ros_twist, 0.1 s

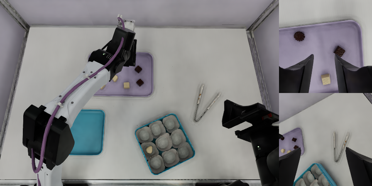R 254 -266 294, 93 -14 -33, -26 -90 -35, 86. L 521 61 101, 67 -13 -73, -15 -99 3, 39. Camera 145 11 760, 32 0 -95, 0 -100 0

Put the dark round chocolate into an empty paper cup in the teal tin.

right_twist: {linear: {x: 0.000, y: 0.000, z: 0.000}, angular: {x: 0.00, y: 0.00, z: 0.00}}
right_gripper: {position: 0.086}
left_twist: {linear: {x: 0.063, y: 0.081, z: -0.045}, angular: {x: -0.01, y: 0.02, z: 0.23}}
left_gripper: {position: 0.044}
